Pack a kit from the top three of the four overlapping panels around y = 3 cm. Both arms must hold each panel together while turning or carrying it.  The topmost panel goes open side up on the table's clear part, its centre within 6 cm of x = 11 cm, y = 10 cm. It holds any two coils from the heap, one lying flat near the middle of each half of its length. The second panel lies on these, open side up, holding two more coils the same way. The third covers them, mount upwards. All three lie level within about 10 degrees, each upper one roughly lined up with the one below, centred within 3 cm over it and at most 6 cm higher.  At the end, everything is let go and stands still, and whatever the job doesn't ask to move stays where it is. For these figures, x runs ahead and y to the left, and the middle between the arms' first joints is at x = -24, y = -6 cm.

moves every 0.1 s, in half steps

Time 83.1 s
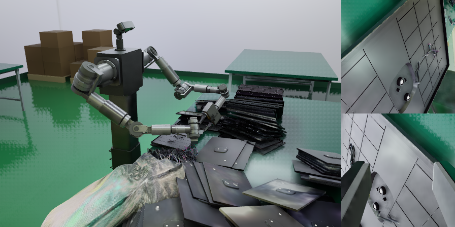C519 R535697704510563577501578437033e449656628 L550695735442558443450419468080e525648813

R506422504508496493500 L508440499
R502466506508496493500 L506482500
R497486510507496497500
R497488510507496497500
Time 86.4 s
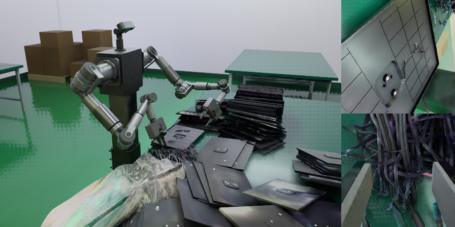C519 R485701668537591482456500410032e433667615 L551689735443558443450420469080e526647814

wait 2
R498512501500496500494 L500500500502502495500
R496524500500490500494 L500500500503504490500
R495528498500490500495 L500502500503504490500
R497530497500490500500e466518494 L500502500503502490500
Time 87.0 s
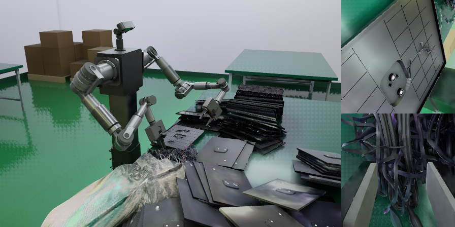C519 R484706668539591484461500408026e430669613 L551689735445563445444423469080e525647814

R495530498499490503500e461520500 L498500501502502489500
R491532499501492502500 L498502501502504489500
R496524500500494500500 L499502503504504492500
R502522495 L500502500504506483500
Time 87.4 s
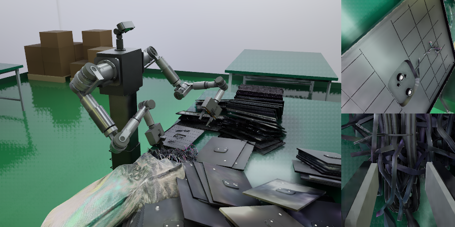C519 R484711668539591487466501406025e424671612 L551689735449568448437429469080e524649815

R507524495e471516509 L503502501508508469500
R516516492e475514514 L501502502509510467500
R519508493 L498502501508510469500
R517502494 L498502501505506479500
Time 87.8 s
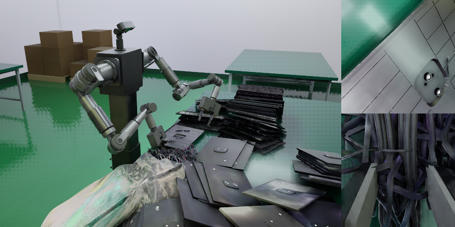C519 R487714667538591486467500406025e421673613 L552689735463581454421447469080e523651817

R517502494 L496502501505508479500
R519502493 L501504502508510471500
R513500495500500500494e493506509 L500502500509510467500
R504500499500500500494e486510514 L498500501507510467500
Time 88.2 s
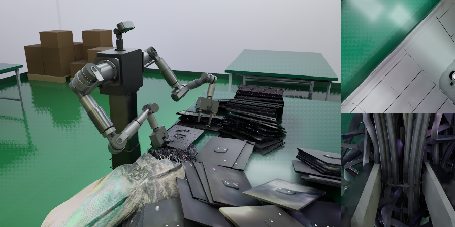C519 R490714665539591486467500406022e422673613 L553690735479590461410467472080e522652819

R493494505506500517489 L500496500508512465500
R491484505512500532489 L504492499509512467500
R497474503513500534492 L503490497507510467500
R497474503513500534492 L506488498509510467500
